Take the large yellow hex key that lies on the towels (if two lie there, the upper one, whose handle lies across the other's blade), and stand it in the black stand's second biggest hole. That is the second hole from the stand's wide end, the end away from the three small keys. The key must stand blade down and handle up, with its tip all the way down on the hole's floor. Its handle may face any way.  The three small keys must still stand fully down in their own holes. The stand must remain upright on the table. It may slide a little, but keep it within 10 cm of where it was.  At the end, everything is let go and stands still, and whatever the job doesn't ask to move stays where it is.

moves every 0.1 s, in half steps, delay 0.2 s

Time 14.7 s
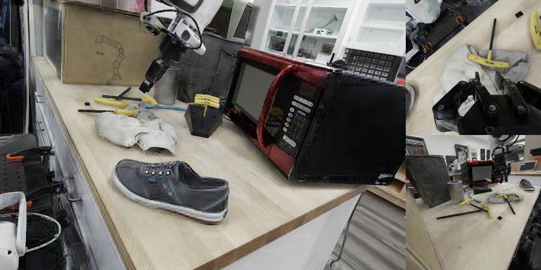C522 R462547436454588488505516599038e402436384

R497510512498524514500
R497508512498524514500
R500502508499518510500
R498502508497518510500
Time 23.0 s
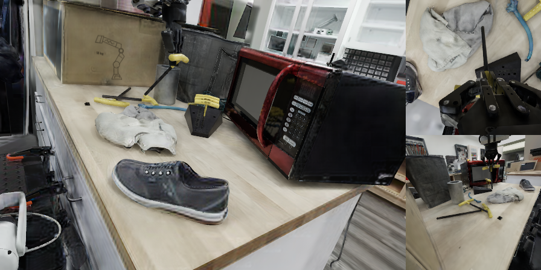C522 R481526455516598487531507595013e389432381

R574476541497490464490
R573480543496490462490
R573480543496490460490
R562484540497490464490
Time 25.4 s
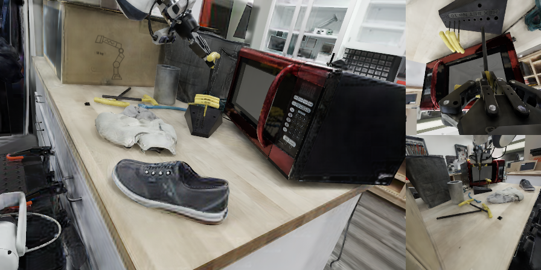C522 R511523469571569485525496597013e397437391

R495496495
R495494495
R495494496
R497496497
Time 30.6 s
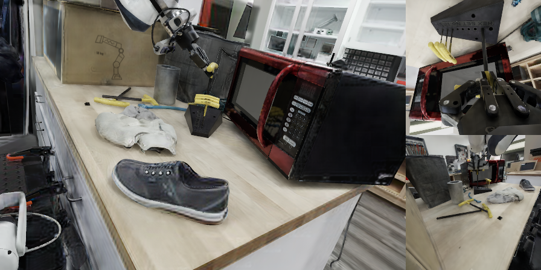C522 R512532475570570486522499598013e402440396

R504522501499502502490
R506522502
R506522502
R506520502
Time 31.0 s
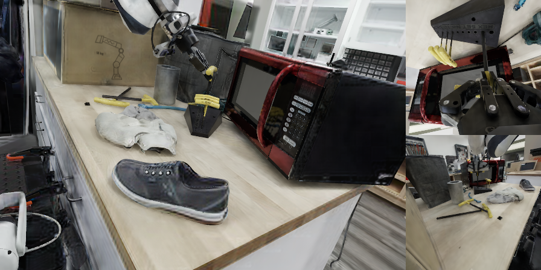C522 R512535475569571485522500598013e403441397

R506522502
R506522502
R506522502
R508518502
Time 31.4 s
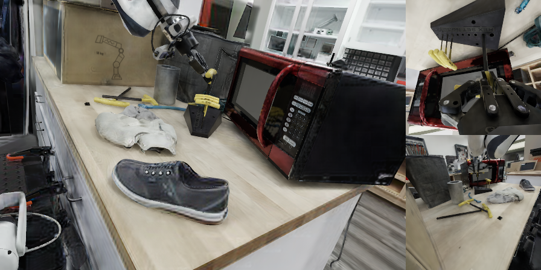C522 R512537474568571484522501598013e403442398

R508512502
R507508504
R507506504505500495490
R507504504505500495490
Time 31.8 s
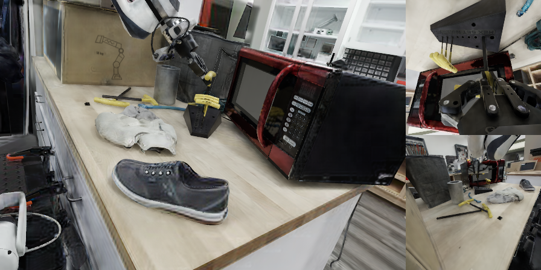C522 R512539474568572484522502598013e404442398

R507504504505500495490
R507504504
R508502502
R506502502
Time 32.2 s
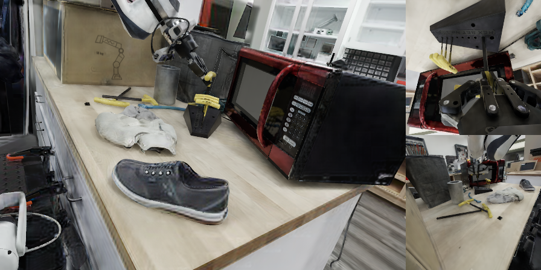C522 R512540474568571484522501597013e404443398

R504502501
hold
hold
hold
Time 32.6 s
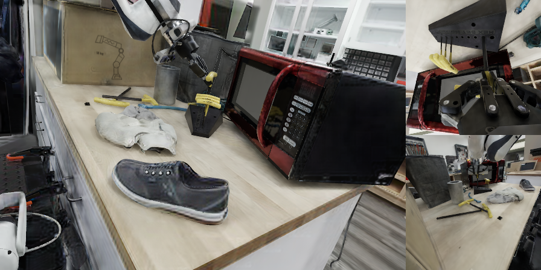C522 R513540475569571485522499598013e404443398

R496502499
R496502499
R496502499
R496502499
R496502499
R497502497
R497502497
R497502497
R497502497
R497502497
R497502497
R497502497
R497502497499502502529
R497502497499502502529
R497502497499502502528
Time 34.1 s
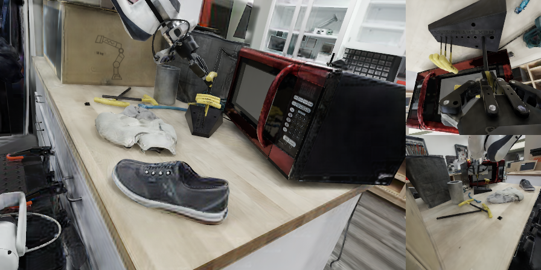C522 R513540475570570485522499598013e404443399

R500496500500500500519
R504492501500500500509
R503492503
R503492503
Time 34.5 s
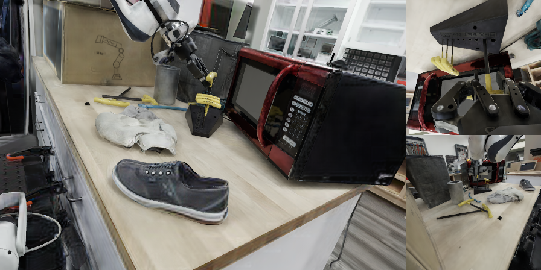C522 R512541474569571485522499598042e404443399

R503492503
R504492501
R504494501
R504496501
hold
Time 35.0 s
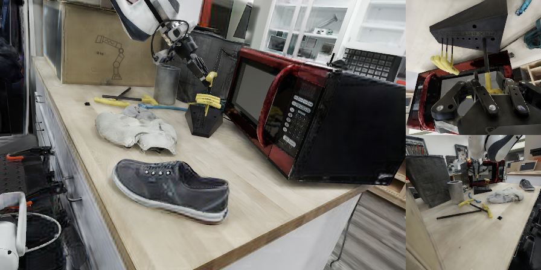C522 R512540475569571485522499598042e404443398

R487490503
R469480506
R447458511
R428440512
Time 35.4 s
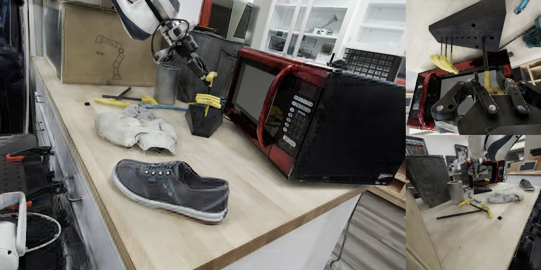C522 R512539475569571486522498598042e404442398

R424428506
R428424497
R443436489493500502500
R459450483493500502500
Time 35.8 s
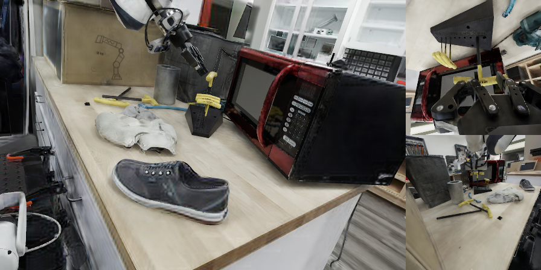C522 R505531479570570486522497597042e400440396

R472474482493500502500
R480492482
R486504484
R487508486
